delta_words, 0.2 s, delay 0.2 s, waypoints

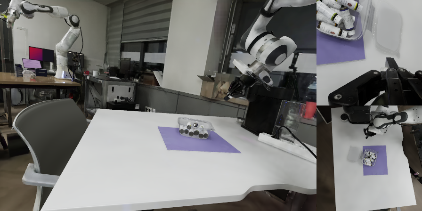R 380 83 822, -45 82 36, 0 -41 91, 0. Camera 289, 3 20 98, 99 -13 0

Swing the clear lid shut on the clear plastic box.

R left 4 down 35 away 34 tipaway 1 cw 12 tipleft 6 open 1
